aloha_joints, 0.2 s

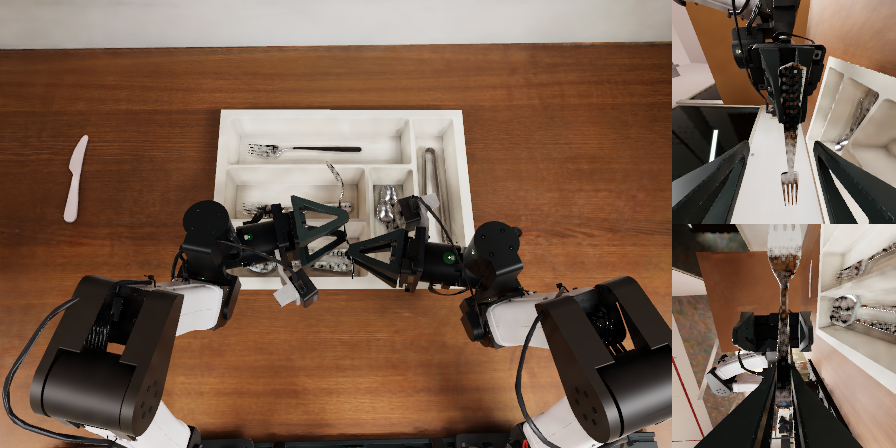R joints 17 100 24 73 -64 89, 274 -6 160, 16 99 -2, -4 -2 -100, 15. L joints -14 100 31 68 65 93, 310 18 168, 20 -98 -2, -3 1 -100, 68. Camera 30 35 886, 37 -2 -93, -2 -100 1
[-0.244, 1.749, 0.538, 1.180, 1.135, 1.619, 0.73, 0.299, 1.739, 0.413, 1.271, -1.119, 1.549, 0.16]

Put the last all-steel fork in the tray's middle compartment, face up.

[-0.254, 1.764, 0.569, 1.176, 1.135, 1.618, 0.74, 0.310, 1.730, 0.448, 1.276, -1.109, 1.559, 0.00]
